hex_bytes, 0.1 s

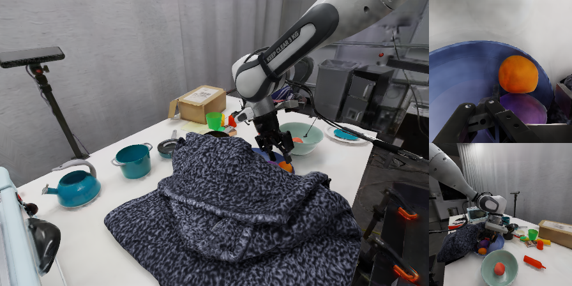R 206 432 558, 38 86 -34, 47 -49 -73, 66. Camera 500, -2 54 84, 100 4 0

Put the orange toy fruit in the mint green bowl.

80380085180080080044E
